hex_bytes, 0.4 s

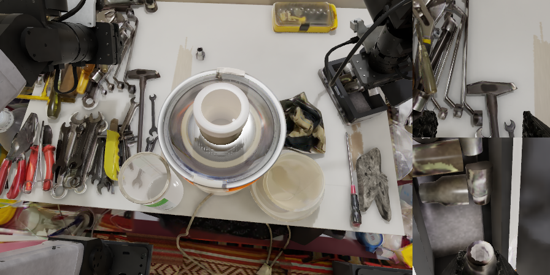R 340 520 300, 25 97 3, 95 -25 20, 19. L -213 414 340, 6 78 62, 100 0 -9, 56. Camera 600, -4 94 33, 100 4 0

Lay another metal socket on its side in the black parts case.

7F88057FA80480D800DD9800800800800800800662
